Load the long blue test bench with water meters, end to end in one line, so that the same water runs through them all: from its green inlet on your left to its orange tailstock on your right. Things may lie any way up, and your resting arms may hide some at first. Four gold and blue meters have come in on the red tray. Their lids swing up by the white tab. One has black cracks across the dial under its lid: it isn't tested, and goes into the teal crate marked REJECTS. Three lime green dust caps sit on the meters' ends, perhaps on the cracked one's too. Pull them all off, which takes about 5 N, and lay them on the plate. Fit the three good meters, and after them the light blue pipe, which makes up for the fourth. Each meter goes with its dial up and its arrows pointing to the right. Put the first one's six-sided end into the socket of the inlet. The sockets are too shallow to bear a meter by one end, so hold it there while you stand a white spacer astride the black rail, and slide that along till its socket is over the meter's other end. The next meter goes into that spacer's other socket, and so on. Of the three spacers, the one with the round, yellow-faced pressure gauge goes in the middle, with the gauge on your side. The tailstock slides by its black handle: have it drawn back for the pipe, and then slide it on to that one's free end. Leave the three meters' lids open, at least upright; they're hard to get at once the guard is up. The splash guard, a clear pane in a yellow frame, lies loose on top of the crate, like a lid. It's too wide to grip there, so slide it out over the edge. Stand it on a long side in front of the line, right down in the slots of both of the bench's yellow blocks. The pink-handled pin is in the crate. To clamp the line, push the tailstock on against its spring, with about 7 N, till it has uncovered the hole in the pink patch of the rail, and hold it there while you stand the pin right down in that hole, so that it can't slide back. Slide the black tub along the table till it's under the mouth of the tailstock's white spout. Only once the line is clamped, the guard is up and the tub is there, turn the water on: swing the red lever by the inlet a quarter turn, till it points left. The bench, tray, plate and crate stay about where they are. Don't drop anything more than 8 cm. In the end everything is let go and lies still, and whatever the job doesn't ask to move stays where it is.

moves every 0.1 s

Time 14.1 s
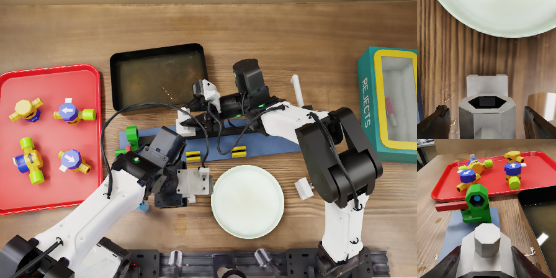C572 R480701330404525489492512599036 L483713286534594501506499400056

R498508498501496502490
R499510497500497501490
R500511496499497501490
R500511495499497501490
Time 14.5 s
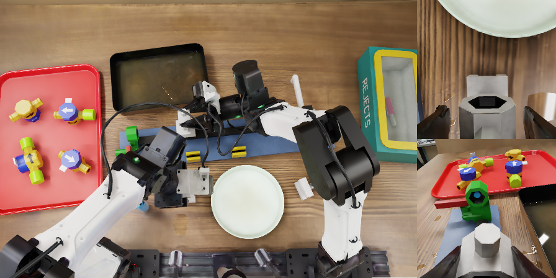C572 R480703330404525488491512599036 L483713286534594501506499400056

R501513494498497500490
R501514493497498500490
R501513493498498500490
R501511494498498500490
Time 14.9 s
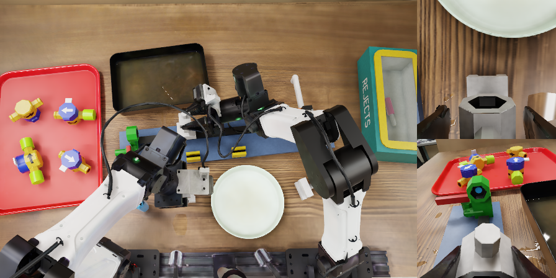C572 R480705329404525488491512599036 L483713286534594501506499400056

R500508496498498500490
R500506497
R500506497
R500506497
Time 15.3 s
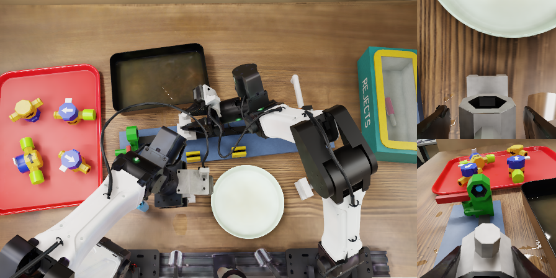C572 R480706328404525488491513599036 L483713286534594501506499400056

R500505497
R500502498
hold
hold
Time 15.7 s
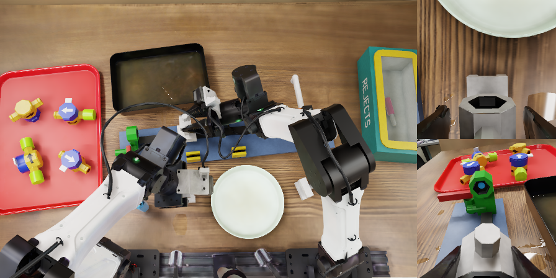C572 R480707328404525486489514598036 L483713286534594501506499400056

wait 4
R500501500
R501503499502501499490
R501504498
R501505496
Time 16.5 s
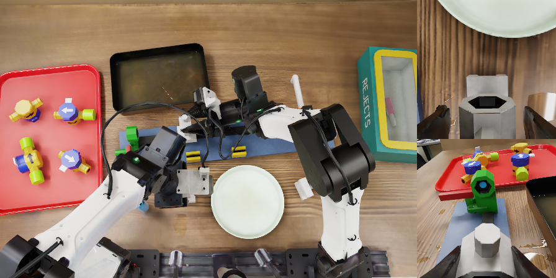C572 R480707327404525486489513599036 L483713286534594501506499400056

R501505497
R501504497
R501504498
R501504498
R501504498
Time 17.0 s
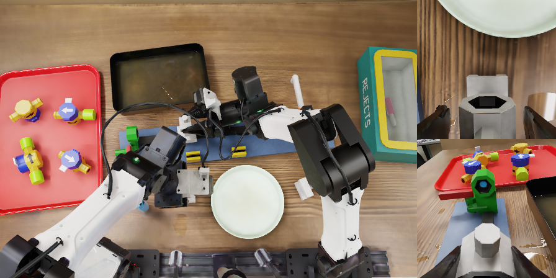C572 R480708327404525486489512599036 L483713286534594501506499400056

R501504498
R501503498
R500501498
R500499497
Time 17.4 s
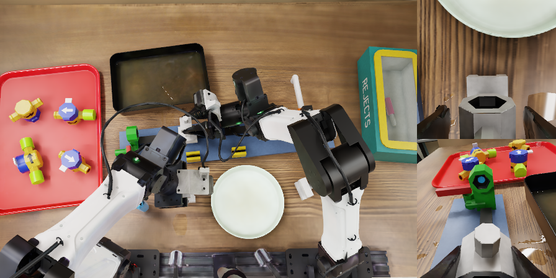C572 R481709327404526488491512599036 L483713286534594501506499400056

R500499498
R500498498
R500498498
R500498498
R500498498
R500498498
R500498498
R500498498
R501500495507500502490
R502501493514500503490
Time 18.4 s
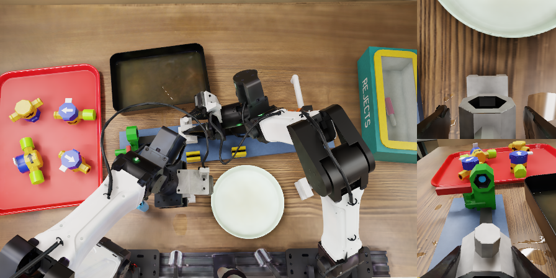C572 R481709326404525489490507599036 L483713286534594501506499400056

R502501494511500501490
R500500497506500500490
hold
hold
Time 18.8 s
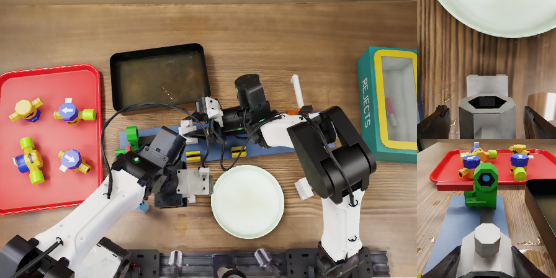C572 R481710325404525491490500600036 L483713286534594501506499400056

R500499499501500500537
R500499500501500500537
R500498504502501500521
R501497509503503500500
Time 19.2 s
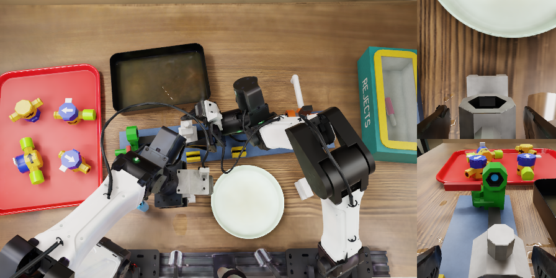C572 R481710323404525488488502599072 L483713286534594501506499400056

R501497509502503499500
R501497509502503499500
R513490511502503500500
R524483512503503500500
R534477510501503500500
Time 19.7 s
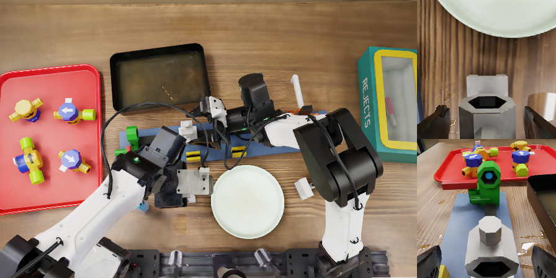C572 R485708325404527491492504600072 L483713286534594501506499400056

R538475505500503501500
R526483500
R522491496496505501500
R522498494489511499500
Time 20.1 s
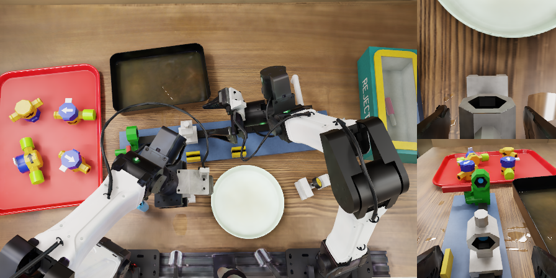C572 R495701326404526496498505600072 L483713286534594501506499400056

R523500491483515497500
R525499495479518496500
R525502494477519495500
R525506493476519495500
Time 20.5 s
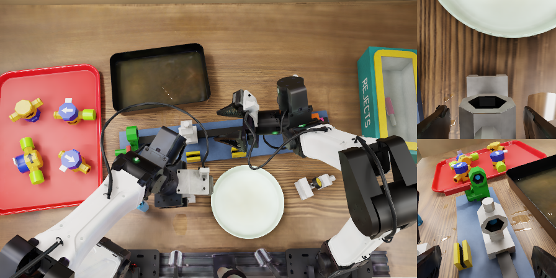C572 R502699323405530507514522597072 L483713286534594501506499400056

R525507493476520495477
R525507493476521494477
R525507494477521494489
R526506495478521495500
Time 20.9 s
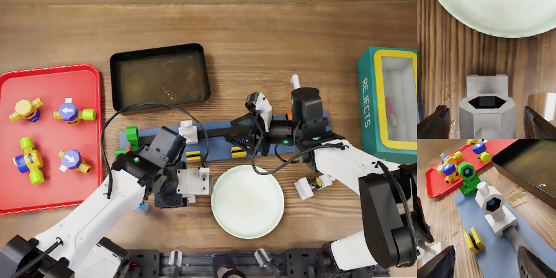C572 R510699320409537518533540585050 L483713286534594501506499400056

R526507495479520495500
R526508495479520495500
R526508495480520495500
R526508494480520495500
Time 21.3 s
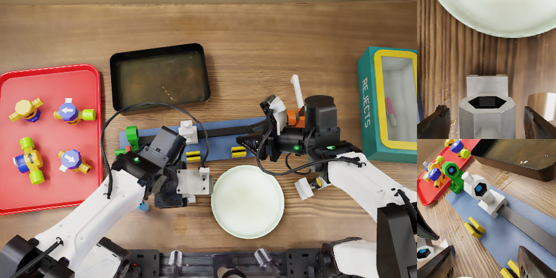C572 R518698317415546527550554567050 L483713286534594501506499400056

R526509494480520495500
R526509494480520495500
R526501501483520496500
R525493506485520496500
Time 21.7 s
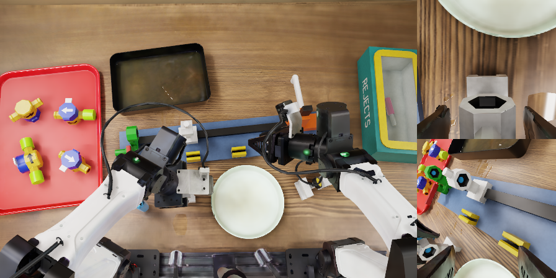C572 R524699314422554532562562547050 L483713286534594501506499400056

R525493506486520496500
R525493507486520496500
R526496504486520496500
R527498503485520495500
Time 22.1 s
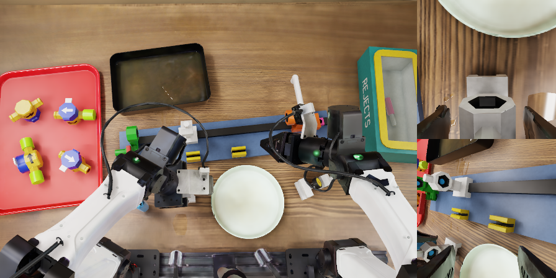C572 R533698311432565534573566519050 L483713286534594501506499400056

R527498502485520495500
R527497503485520495500
R527498503485520495500
R527498503485520495500
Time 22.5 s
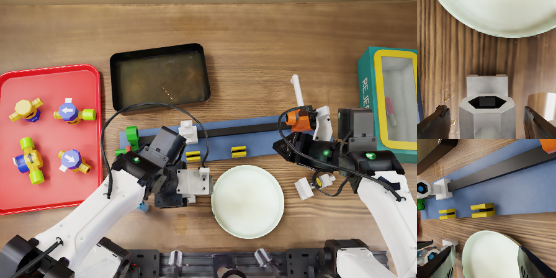C572 R541699308442575533577564491050 L483713286534594501506499400056

R528502501484519495500
R528506500483519495500
R528506500483519495500
R527506500482519494500
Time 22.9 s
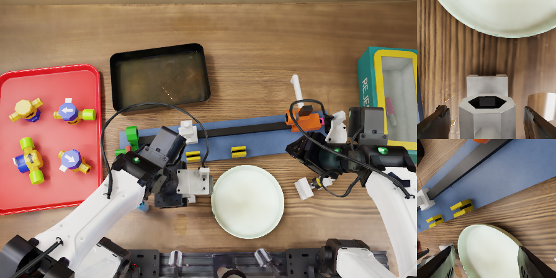C572 R548700305451583527575556465050 L483713286534594501506499400056

R528505500482520494500
R528505500482520494500
R529505499482520494500
R529506498482519494500
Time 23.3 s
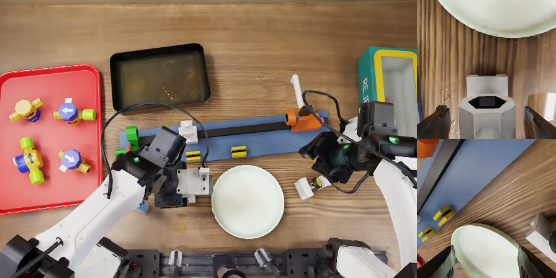C572 R556701302459589519568543441050 L483713286534594501506499400056

R529506498482519494500
R529507497482519493500
R529507496482519493500
R529507495482519493500
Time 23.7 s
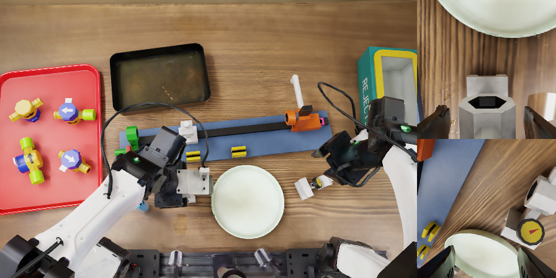C572 R564702300466594508556528422050 L483713286534594501506499400056

R528508496482518494500
R525507497484516494500
R522507497486513495500
R517506497489510495500
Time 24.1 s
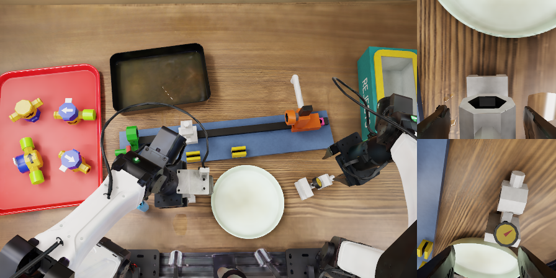C572 R569704297469595499544513411050 L483713286534594501506499400056

R514507497491507495500
R512507496492506496500
R512507496492506496500
R511508495492505497500
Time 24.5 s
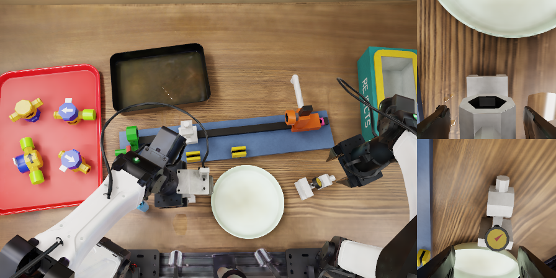C572 R572705296471596495539507408050 L483713286534594501506499400056

R510508495492505497500
R508506496493503497500
R506505497494502498500
R506505499495501498500
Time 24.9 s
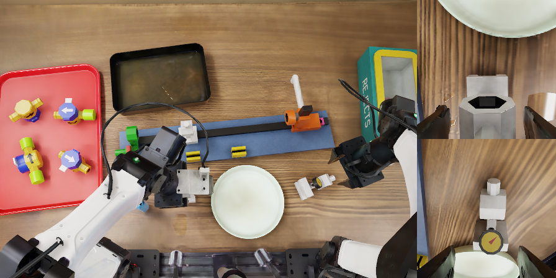C572 R573706295472596492537503407050 L483713286534594501506499400056

R505505500496501499500
R505504500497501499500
R505503500497501499500
R504502501
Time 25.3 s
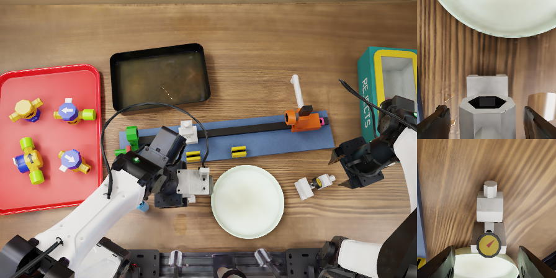C572 R573707295472596490536501407050 L483713286534594501506499400056

R503501501
R502500501
hold
hold
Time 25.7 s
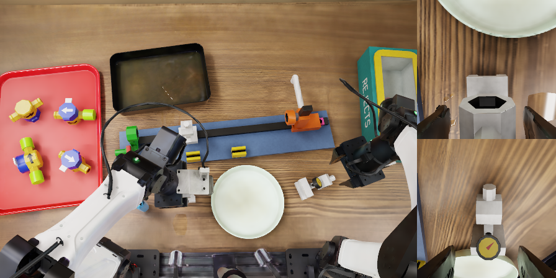C572 R574707295473596490536500407050 L483713286534594501506499400056

hold
hold
L500500500501500500469
L500500500501500500469
L500500500501500500486
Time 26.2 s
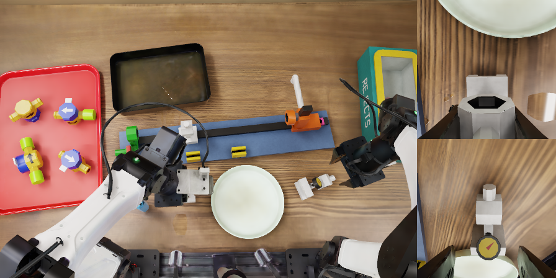C572 R574707295473596490536500407050 L483713286534594501506499400036

L500500500501500500490
L500500500501500500490
L500500500501500500490
R496512496499499500500 L501485502502500499490
R492524492 L503470504504500499490
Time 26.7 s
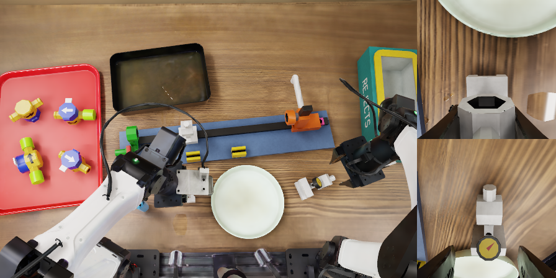C572 R574708295473596491536501407050 L483712284533594500505498400036

R488535486497499500500 L506456508506500497490
R487532482494498501500 L510455516508500495490
R488530483495499501500 L520460523507499496490
R490531486497499500500 L527466524503499499490
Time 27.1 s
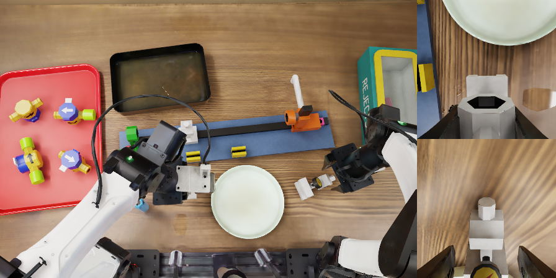C572 R572717293474596490536500407050 L486702287535594504504502400036

R491527486497500501500 L527472523
R493520490497500501500 L529480526502497499490
R495514496499501500500 L531486528503496498490
R496513499 L536488531504496498490
